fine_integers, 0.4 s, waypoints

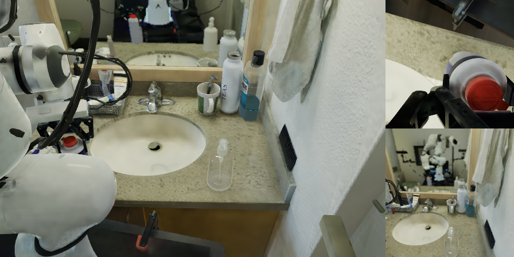R 300 155 137, -16 -8 -98, -45 89 -1, 63. Camera -206 -287 714, 75 15 -64, 21 -98 1
30007,15520,13671,6808,-28905,697,6270

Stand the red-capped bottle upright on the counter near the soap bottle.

37973,2333,14592,6830,-28879,549,2290
